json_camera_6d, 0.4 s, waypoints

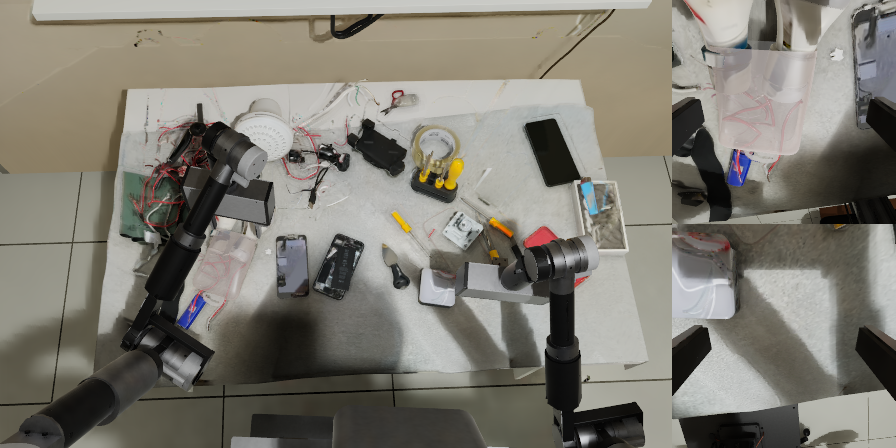R 286 133 1156, 1 26 97, 99 11 -3, 73. L -193 8 1194, -4 47 88, 98 19 -5, 82. Camera 1228, 2 -38 -92
{"right": {"position": [0.286, 0.133, 1.156], "rotation": [0.113, -0.959, 0.260, 0.994, 0.108, -0.035], "gripper": 0.073}, "left": {"position": [-0.193, 0.008, 1.194], "rotation": [0.190, -0.860, 0.473, 0.981, 0.187, -0.054], "gripper": 0.082}}

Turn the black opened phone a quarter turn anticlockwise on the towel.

{"right": {"position": [0.243, 0.130, 1.156], "rotation": [0.128, -0.965, 0.228, 0.992, 0.123, -0.037], "gripper": 0.072}, "left": {"position": [-0.155, 0.002, 1.200], "rotation": [0.220, -0.844, 0.489, 0.974, 0.214, -0.069], "gripper": 0.081}}
